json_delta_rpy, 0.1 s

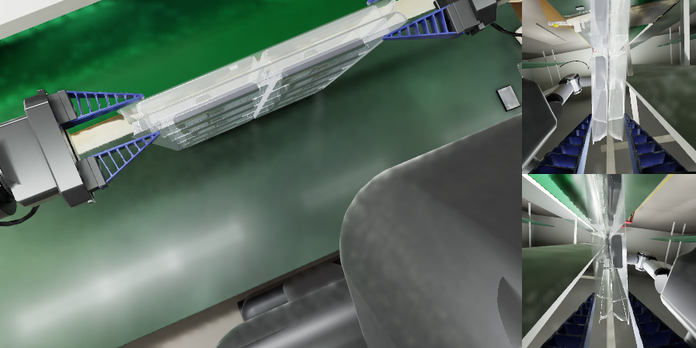R 322 -148 436, 2 98 -20, -99 -1 -15, 42. L 318 144 436, 4 -98 -20, 99 1 15, 42. Camera 145 78 899, 14 -6 -99, -39 -92 0

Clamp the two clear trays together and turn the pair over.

{"right": {"position": {"x": 0.8, "y": 0.0, "z": -8.3}, "rotation": {"roll": 0.9, "pitch": -0.4, "yaw": -1.1}, "grip": 0.40}, "left": {"position": {"x": 0.9, "y": 0.0, "z": -8.8}, "rotation": {"roll": -0.6, "pitch": -0.3, "yaw": 1.2}, "grip": 0.40}}
